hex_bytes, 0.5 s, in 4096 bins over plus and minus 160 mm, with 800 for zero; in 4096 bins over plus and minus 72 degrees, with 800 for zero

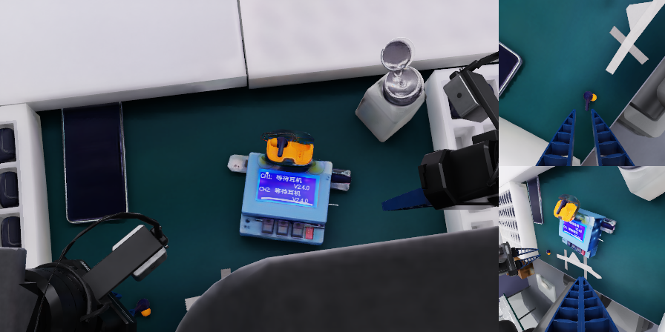R 158 731 113, -66 74 -10, 74 67 10, 0. L -152 816 5, 24 97 9, 70 -10 -71, 20. Camera 864, 0 98 21, 100 0 0

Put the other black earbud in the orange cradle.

800800800800800800FFF78181A83480094C883CC4
